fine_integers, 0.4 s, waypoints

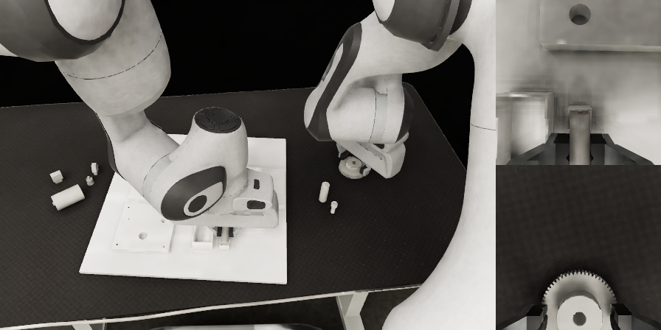R 536 -288 23, 1 0 -100, -82 -57 0, 49. L 364 7 29, 0 -1 -100, -12 -99 1, 14. Camera -122 3 726, 69 -5 -73, -7 -100 0
53559,-28828,2310,27835,-14563,90,4894,36418,743,2919,31307,-1910,-18,1380

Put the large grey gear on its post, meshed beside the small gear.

53537,-28819,2499,27840,-14544,105,0,36418,743,3519,31290,-1834,-65,2887
